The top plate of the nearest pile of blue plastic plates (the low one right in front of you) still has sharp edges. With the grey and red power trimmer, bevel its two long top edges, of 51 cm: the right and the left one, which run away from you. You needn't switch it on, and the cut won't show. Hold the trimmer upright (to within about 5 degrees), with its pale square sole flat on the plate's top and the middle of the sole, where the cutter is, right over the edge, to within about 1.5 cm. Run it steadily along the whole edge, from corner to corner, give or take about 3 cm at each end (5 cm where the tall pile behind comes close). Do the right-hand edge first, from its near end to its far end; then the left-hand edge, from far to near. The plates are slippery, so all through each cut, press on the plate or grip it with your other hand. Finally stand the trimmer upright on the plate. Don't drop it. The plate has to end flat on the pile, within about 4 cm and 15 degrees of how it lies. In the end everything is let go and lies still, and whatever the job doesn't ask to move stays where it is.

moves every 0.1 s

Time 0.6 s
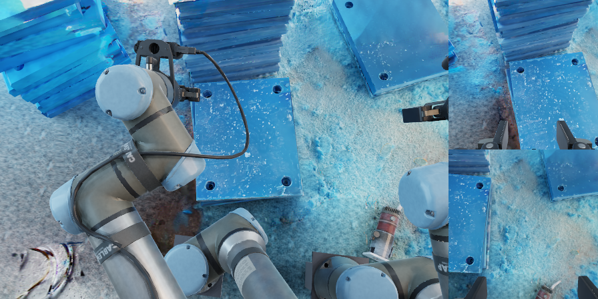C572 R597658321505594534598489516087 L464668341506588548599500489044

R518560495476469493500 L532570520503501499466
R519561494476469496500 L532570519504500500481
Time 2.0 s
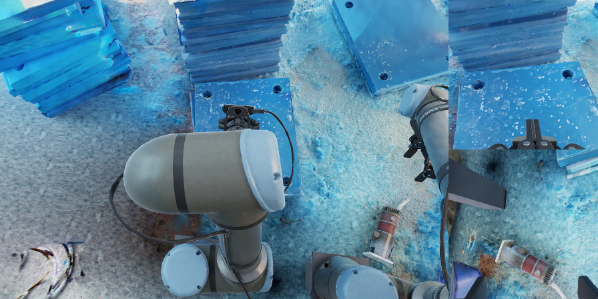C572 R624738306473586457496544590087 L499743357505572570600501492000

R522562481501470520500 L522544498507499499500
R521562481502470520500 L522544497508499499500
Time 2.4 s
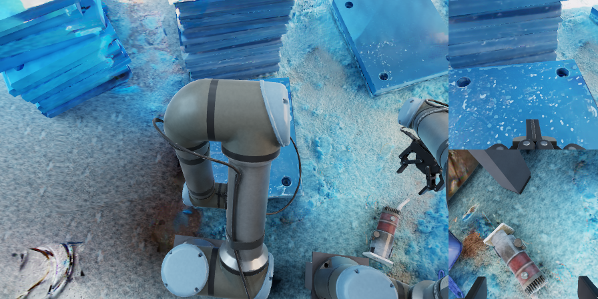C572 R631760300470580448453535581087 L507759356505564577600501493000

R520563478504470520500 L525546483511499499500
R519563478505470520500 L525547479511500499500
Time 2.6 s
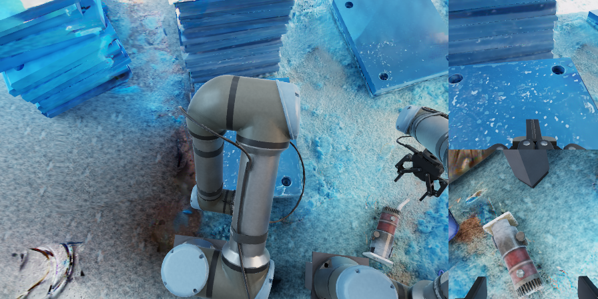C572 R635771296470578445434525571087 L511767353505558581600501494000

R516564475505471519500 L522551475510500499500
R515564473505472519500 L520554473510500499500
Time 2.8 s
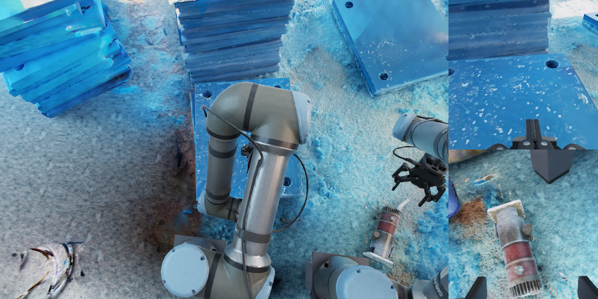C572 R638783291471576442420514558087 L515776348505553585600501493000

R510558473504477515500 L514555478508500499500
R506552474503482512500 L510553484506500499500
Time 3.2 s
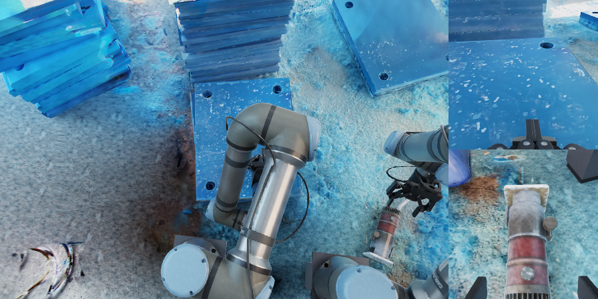C572 R640800283473574439409500541087 L519793343506547588600500494000

R498510493 L500511499
R499505496 L500505499
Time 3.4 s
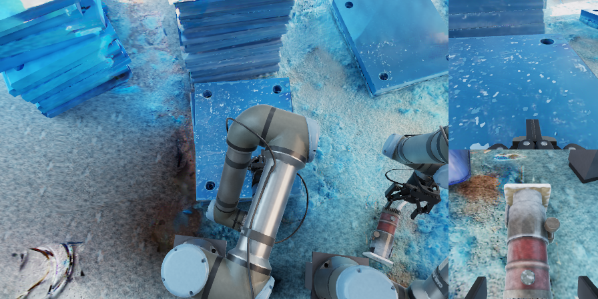C572 R639801282473574439408500540087 L519795343506547588600500494000

hold
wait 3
R499504496
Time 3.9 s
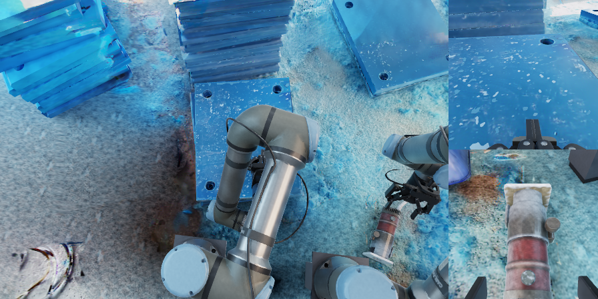C572 R640802281473574439408500540087 L519795343506547588600500494000

R498508491
R493519481500501500500
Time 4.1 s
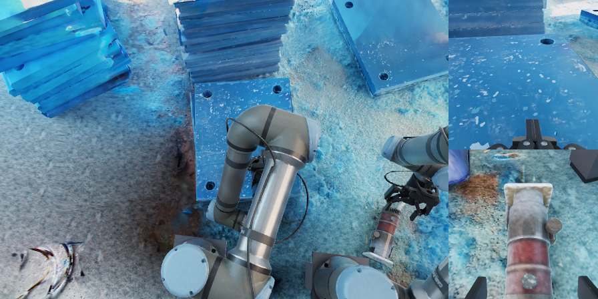C572 R639803280473574439408500540087 L519795343506547588600500494000

R490528474
R486535469
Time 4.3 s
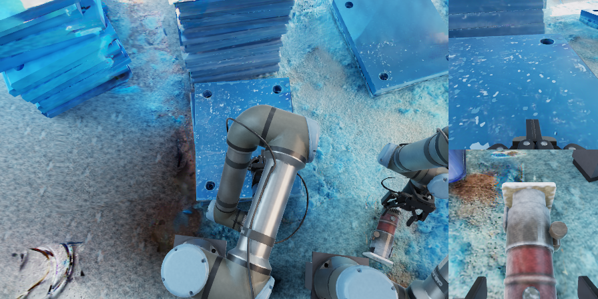C572 R637809275472574439409500541087 L519795343506547588600500494000

R486537469
R489530475
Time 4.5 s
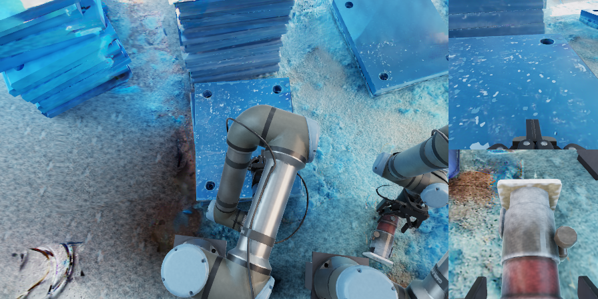C572 R635814270472574439409500541087 L519795343506547588600500494000

R492523481
R495514489
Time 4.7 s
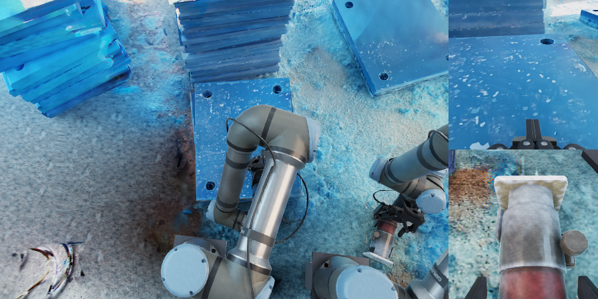C572 R633819266472574439409500541087 L519795343506547588600500494000

R495511491
R498505495
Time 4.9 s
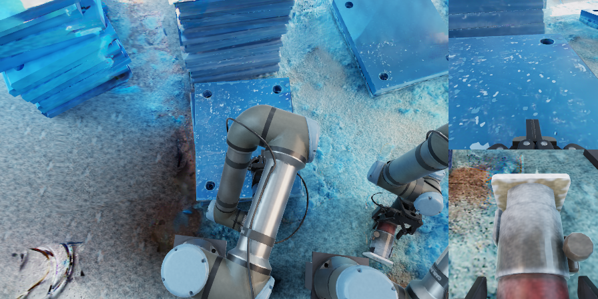C572 R633821265472574439409500541087 L519795343506547588600500494000

R499502498
R500500500500501500460
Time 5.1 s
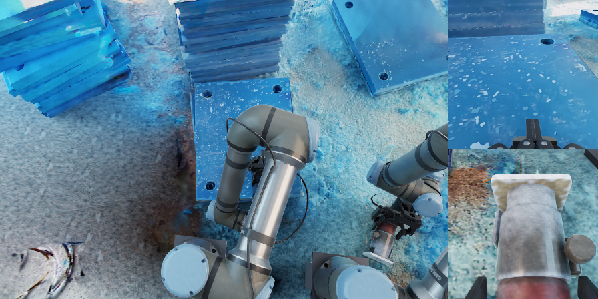C572 R632821264472574439409500541087 L519795343506547588600500494000

R500500500500501500460
R500500500500501500460
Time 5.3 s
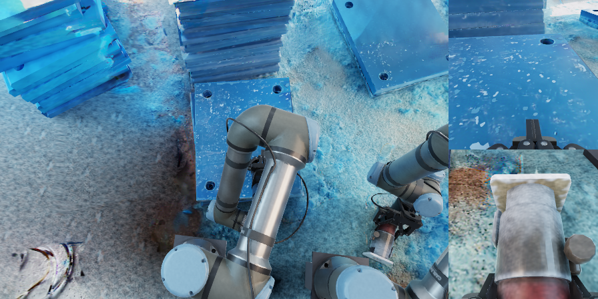C572 R632821264472574439409500542070 L519795343506547588600500494000

R500500500500500500460
R500500501500500500460
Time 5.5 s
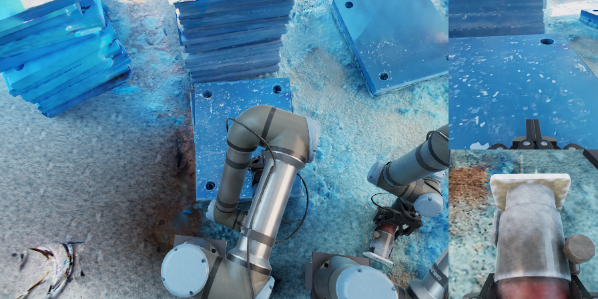C572 R632821264472574439409500542069 L519795343506547588600500494000

R500500501500500500460
R500500500500500500460
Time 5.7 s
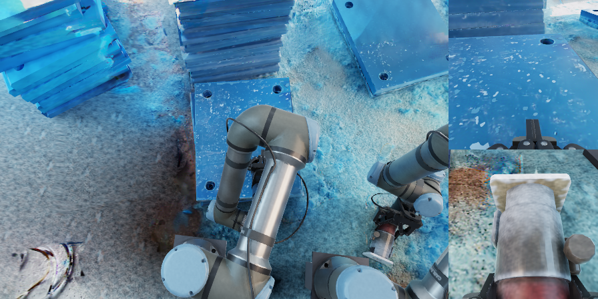C572 R632821264472574439409500542069 L519795343506547588600500494000

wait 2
R500493500 L500503500
R500487501 L499506500
R495468503503497503490 L499510499
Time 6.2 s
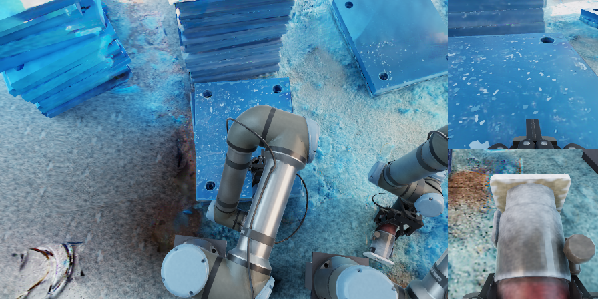C572 R632819264472574439409500542069 L519796343506547588600500494000

R491455506506495505490 L499512498
R478448513516488512490 L499510499
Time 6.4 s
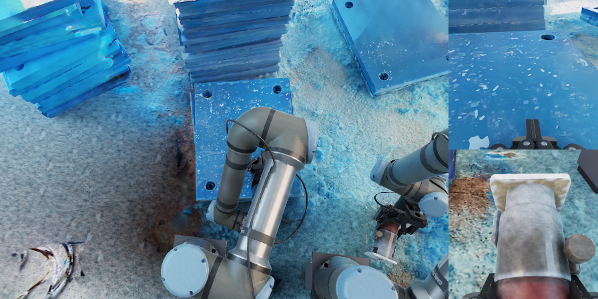C572 R631812265471575441408496539069 L518798342506547588600500494000

R470452519524484517490 L500506499
R460464525531478520490 L500502500
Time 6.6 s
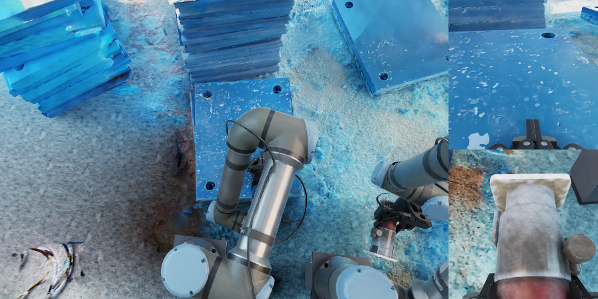C572 R626803268469580448406482529069 L518799342505547588600500494000

R458474527532476518490 L500502500
R455484529534474514490
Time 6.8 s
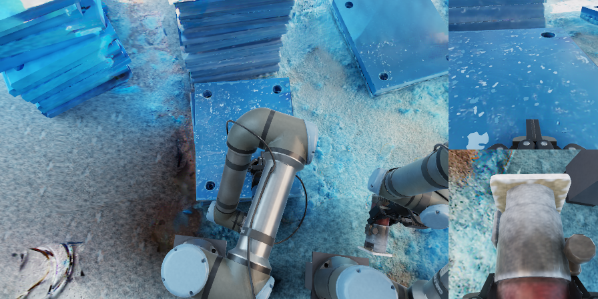C572 R616798274465586463407464504069 L518800342506547588600500494000

R455486529534474513490 L500502500
R454484530535477512490
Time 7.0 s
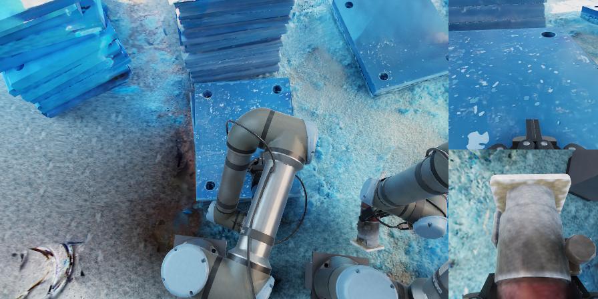C572 R608795279463590477411459481069 L518800342506547588600500494000

R454480532535478513490 L500501499
R452473530535479514490 L499501500
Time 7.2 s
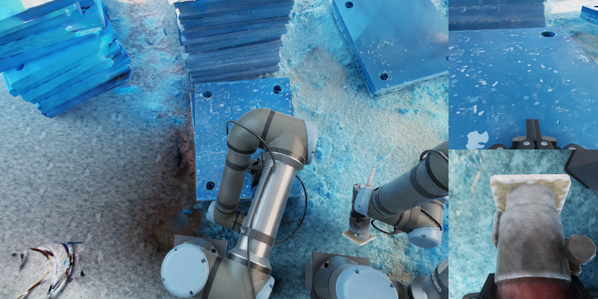C572 R600792284458590491418458460069 L518800342506547588600500494000

R450468529534478514490 L499502500
R447465523530477514490
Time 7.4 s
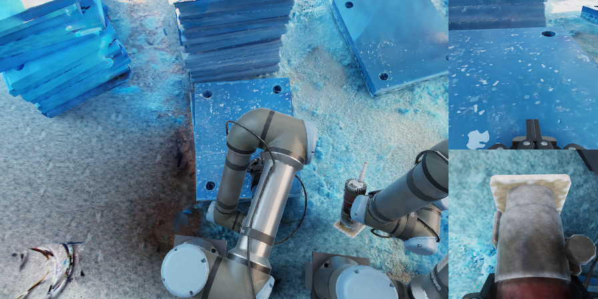C572 R591786289450587503429462441069 L518800342505547588600500494000

R446464523529475512490 L500502500
R444465521527472511490
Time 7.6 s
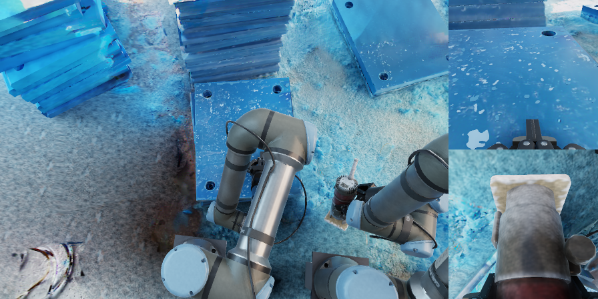C572 R583781292444583508439466429069 L518800342506547588600500494000

R444465521527471510490 L500501500
R442470519526470510490 L500501499
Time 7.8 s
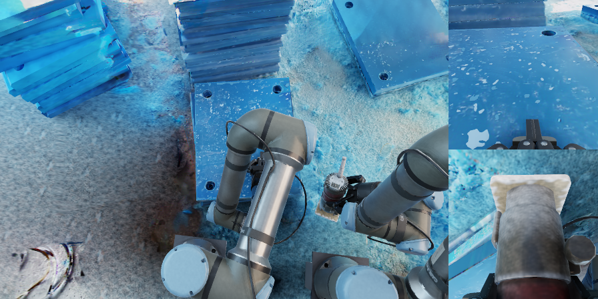C572 R573775296438577511455476414069 L518801342506547588600500494000

R442473519527470510490
R449489516523475508490 L500502500
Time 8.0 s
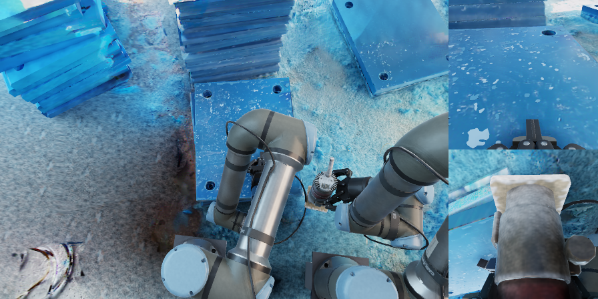C572 R560770300430570511478492403069 L518801342506547588600500494000

R459503513518480507490
R477513507509489504490
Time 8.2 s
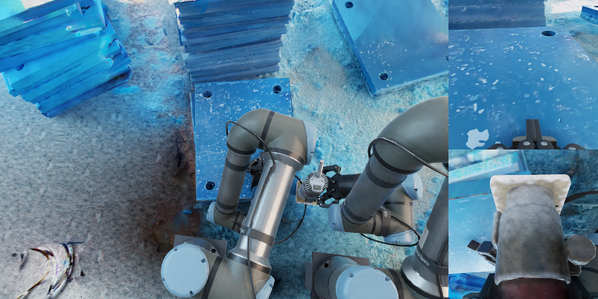C572 R554771302426567509489501401069 L518801342506546588600500494000

R489512504505494503490
R498506501
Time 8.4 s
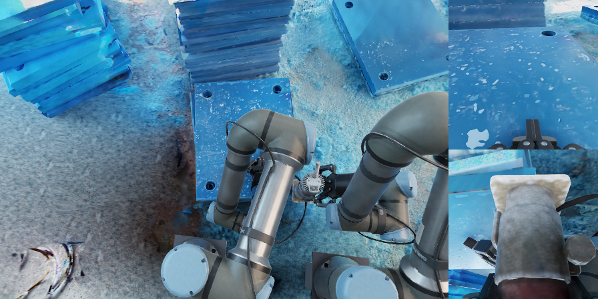C572 R552773302425566508492503400069 L518801342506546588600500494000

R499502501
R499498501
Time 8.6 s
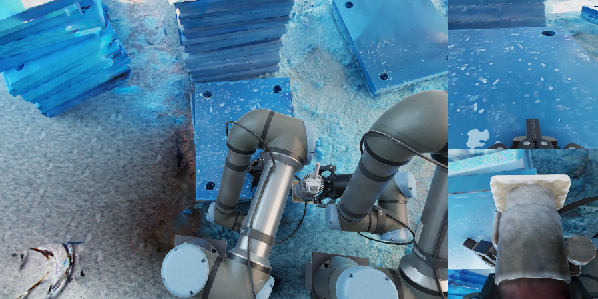C572 R552774302425565509492504400069 L518801342506546588600500494000

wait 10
R501505500 L500502499
R501510499 L500503499
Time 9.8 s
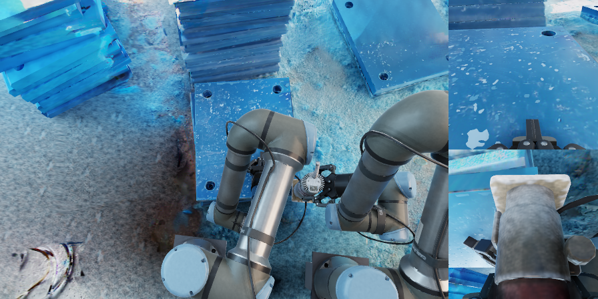C572 R552774303425565509492504400069 L518801342506546589600500494000

R501513499499500501490 L500503499
R501512498 L500503499
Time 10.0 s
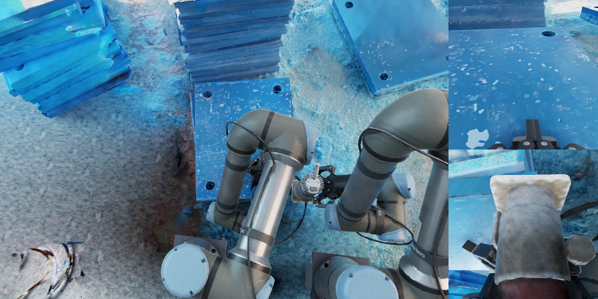C572 R552776303424565509492504400069 L518801342506546589600500494000

R501508499 L500503499
R501506498 L500503499
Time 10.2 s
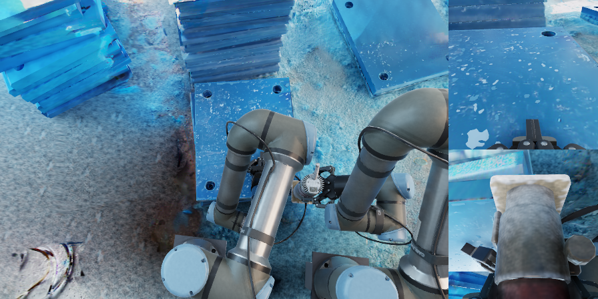C572 R553778302424564508492503400069 L518801342506546589600500494000

R500503502 L500503499
R500502505 L500503499
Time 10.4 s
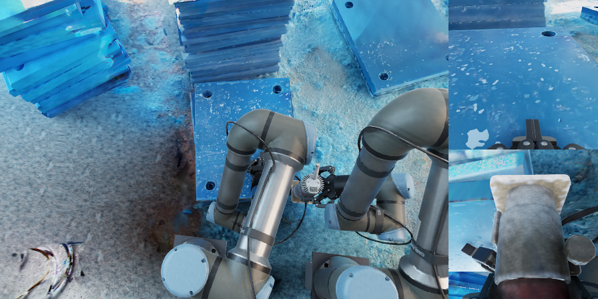C572 R553778303424564509492504400069 L518801342506546589600500494000

R500501513 L500503499
R499501519 L500503499
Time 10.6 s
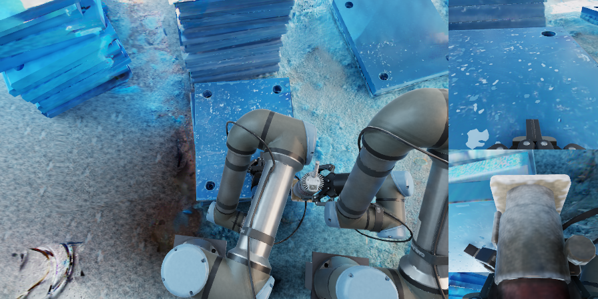C572 R553778305424564508492503400069 L518801342506546589600500494000

R499500528 L500503499
R498501532 L500503499
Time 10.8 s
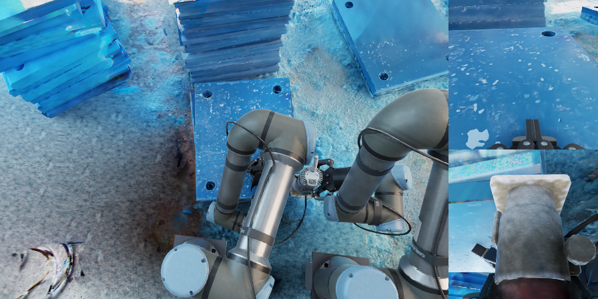C572 R552778310424564508492503400069 L518801342506546589600500494000

R499500536 L500503499
R498501536 L500503499
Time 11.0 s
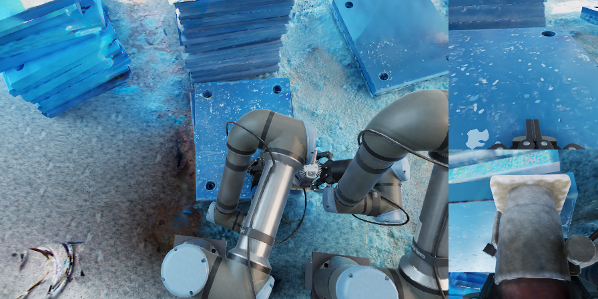C572 R552778315424564508492503400069 L518801342506546589600500494000

R499500536 L500503499
R499500536 L500503499
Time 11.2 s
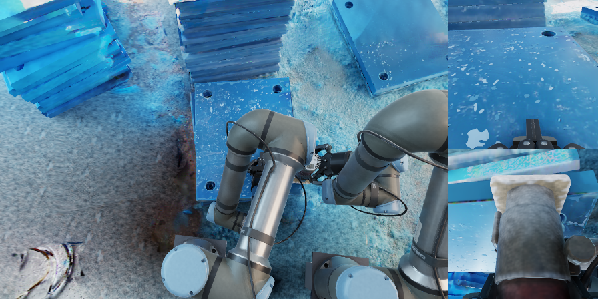C572 R552778323424564508492503400069 L518801342506546589600500494000

R499500536 L500503499
R498500536 L500503499
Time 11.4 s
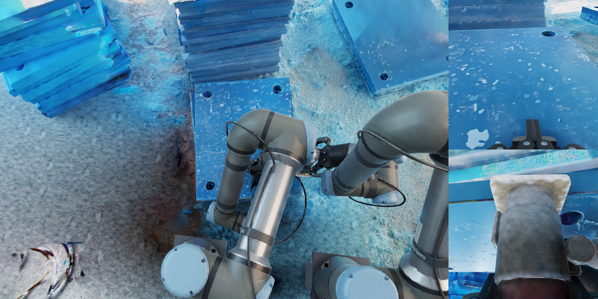C572 R551778330424564508492503400069 L518801342506546589600500494000

R498500536 L500503499
R499500536 L500503499
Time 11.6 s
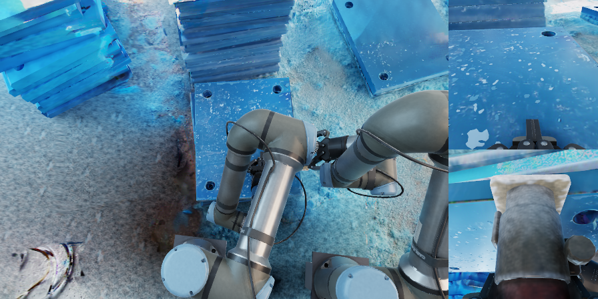C572 R551778336424564508492503400069 L518801342506546589600500494000

R499500537 L500503499
R499500536 L500503499
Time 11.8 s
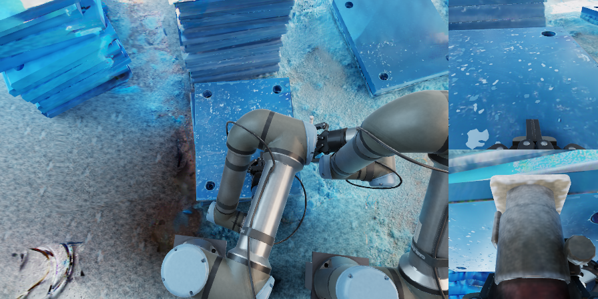C572 R551778343424564508492504400069 L518801342506546589600500494000

R498501536 L500503499
R499502535 L500503499
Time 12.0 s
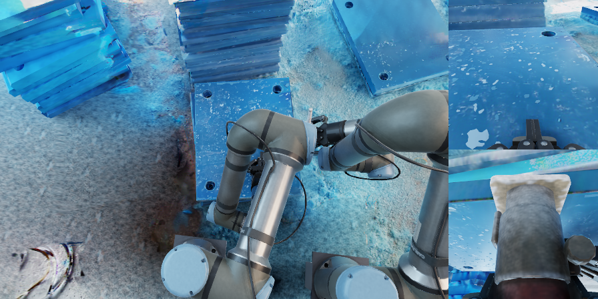C572 R551778350424564509492504400069 L518801342506546589600500494000

R498502536 L500503499
R499502535 L500503499
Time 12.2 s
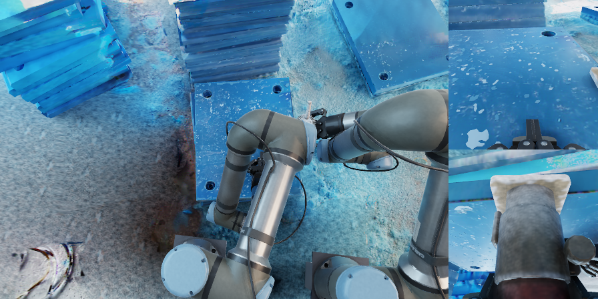C572 R550778356424564509492504400069 L518801342506546589600500494000

R498502535 L500503499
R499502535 L500503499
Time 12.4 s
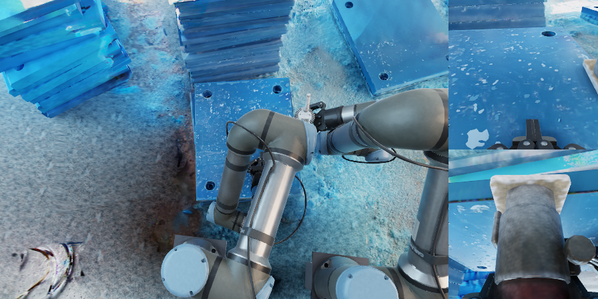C572 R550778363424564509492504400069 L518801342506546589600500494000

R498502536 L500503499
R499502536 L500503499
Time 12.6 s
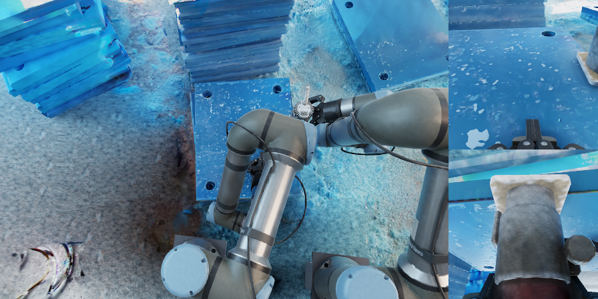C572 R550778370424564509492504400069 L518801342506546589600500494000

R499502536 L500503499
R499502535 L500503499
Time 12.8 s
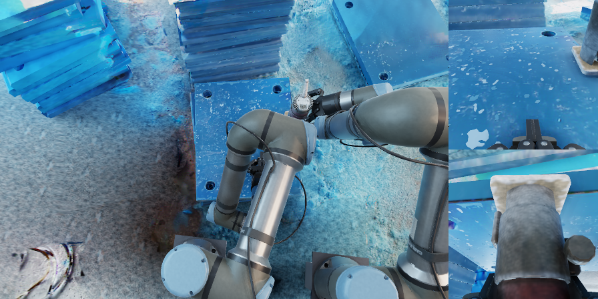C572 R550778376424564509492504400069 L518801342506546589600500494000

R498502536 L500503499
R498502535 L500503499
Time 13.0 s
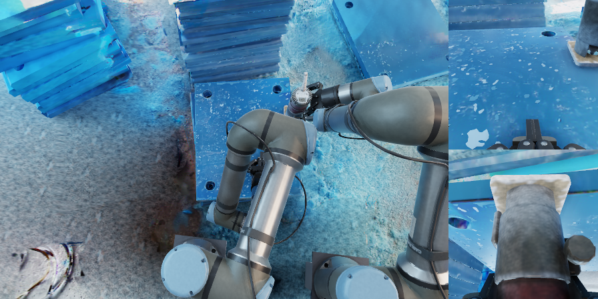C572 R549778383424564508492504400069 L518801342506546589600500494000

R499502536 L500503499
R499502535 L500503499
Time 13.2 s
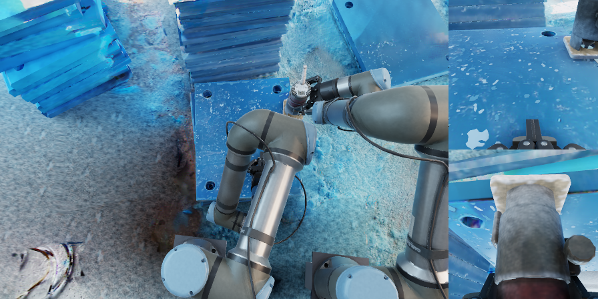C572 R549778388424564508492504400069 L518801342506546589600500494000

R499502536 L500503499
R498502536 L500503499
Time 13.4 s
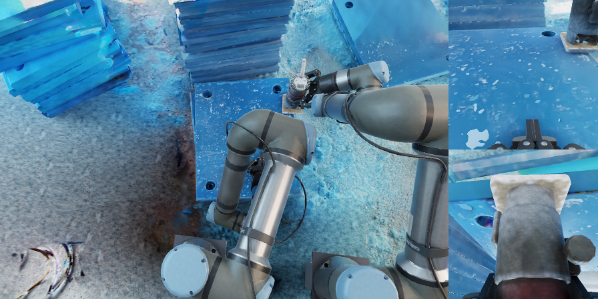C572 R549778394424564508492504400069 L518801342506546589600500494000

R498502536 L500503499
R498502536 L500503499
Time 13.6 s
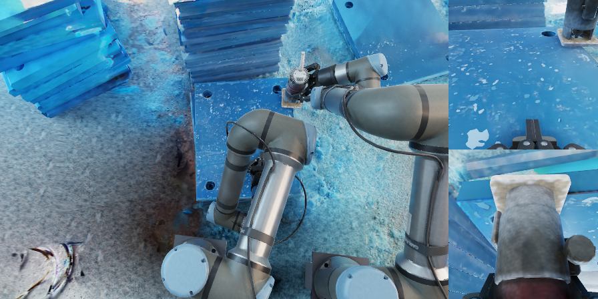C572 R548778402424564508492504400069 L518801342506546589600500494000

R499502535 L500503499
R499502536 L500503499
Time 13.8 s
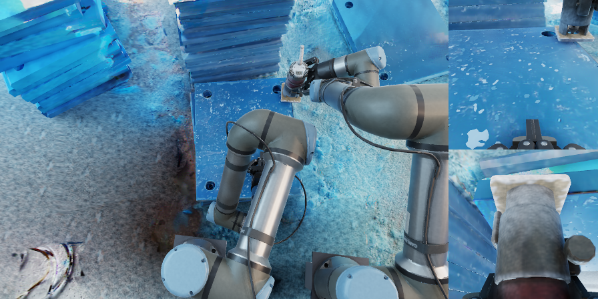C572 R548778409424564508492504400069 L518801342506546589600500494000

R499502535 L500503499
R498502536 L500503499
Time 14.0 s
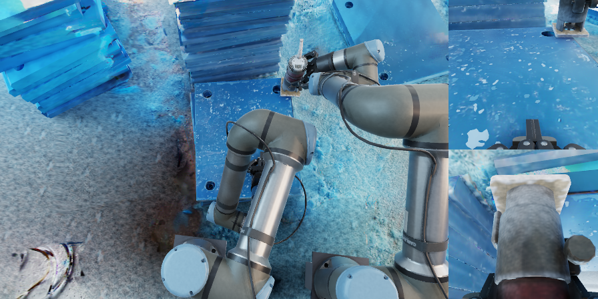C572 R548778415424564508492504400069 L518801342506546589600500494000

R498502531 L500503499
R498502527 L500503499
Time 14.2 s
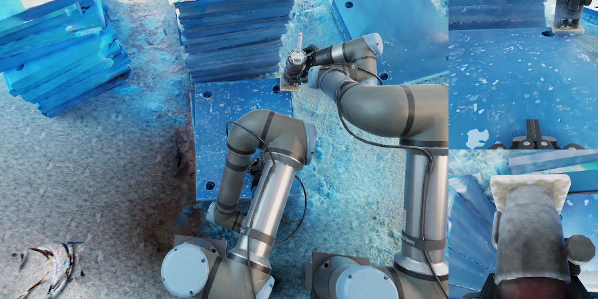C572 R548778421424564508492504400069 L518801342506546589600500494000

R499502517 L500503499
R500502512 L500503499
